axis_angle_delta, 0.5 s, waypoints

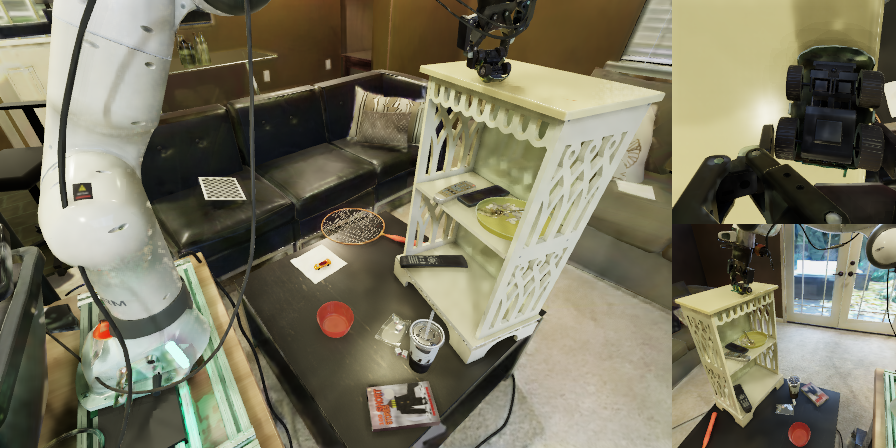R 754 7 777, 25 12 -96, -95 23 -22, 69. Camera 83 -487 912, 41 70 -59, 86 -52 -2

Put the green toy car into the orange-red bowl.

position: -11.5 4.2 -1.2; rotation: 0.02 0.38 -0.93 20.6; gripper: 2.8
